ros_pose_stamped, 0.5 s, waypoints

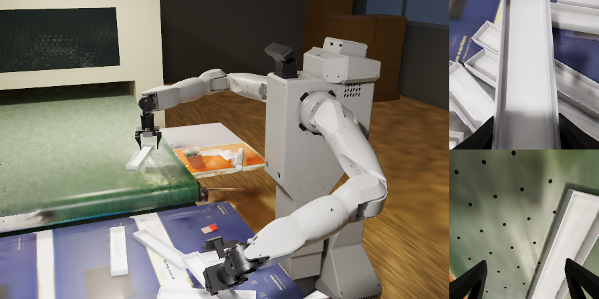R 578 -394 200, -1 1 -100, 98 -19 -1, 71. L 563 596 135, 13 -65 -74, -98 -20 1, 55. Base. Camera 885 1661 936, -29 -89 -34, -95 31 0
right_pose: {position: {x: 0.5780, y: -0.3937, z: 0.2001}, orientation: {x: -0.771, y: -0.637, z: -0.002, w: 0.008}}
right_gripper: {position: 0.0714}
left_pose: {position: {x: 0.5625, y: 0.5962, z: 0.1354}, orientation: {x: 0.725, y: -0.588, z: 0.276, w: 0.228}}
left_gripper: {position: 0.0545}
base: {forward: 0.0000, left: 0.0000, turn_left: 0.000}

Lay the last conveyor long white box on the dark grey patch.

right_pose: {position: {x: 0.5931, y: -0.4582, z: 0.2036}, orientation: {x: -0.819, y: -0.574, z: 0.002, w: 0.002}}
right_gripper: {position: 0.0723}
left_pose: {position: {x: 0.5625, y: 0.5962, z: 0.1355}, orientation: {x: 0.726, y: -0.589, z: 0.274, w: 0.227}}
left_gripper: {position: 0.0500}
base: {forward: 0.0000, left: -0.0001, turn_left: 0.000}
